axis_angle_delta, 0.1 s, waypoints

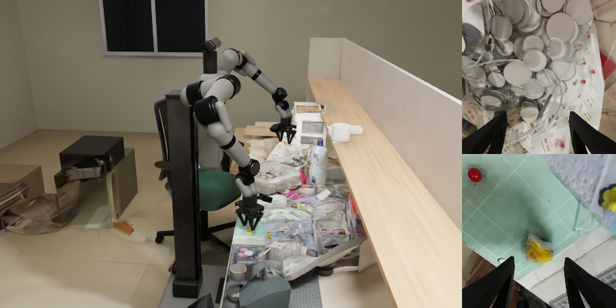R 224 -335 37, -1 0 -100, 73 -68 0, 45. L 370 395 149, 1 1 -100, -77 64 0, 57. Base. Camera 305 -1765 856, -10 93 -34, 99 11 0

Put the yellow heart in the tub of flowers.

right position: -0.2 0.0 -0.8; rotation: 0.40 -0.03 0.92 0.6; gripper: 4.6
left position: 0.0 0.0 0.0; rotation: 0.64 0.76 0.12 0.8; gripper: 5.8
base: 0.0 0.0 0.0
